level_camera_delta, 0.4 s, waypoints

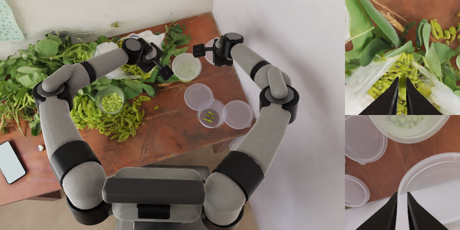R 191 1061 536, 0 100 -1, 2 1 100, 14. L -82 1064 520, -6 100 4, -69 -1 -72, 10. Camera 1186, 1 96 29, 100 -1 0

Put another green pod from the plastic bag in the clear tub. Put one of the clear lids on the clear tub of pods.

R491484515501500499486 L526500484500502499498
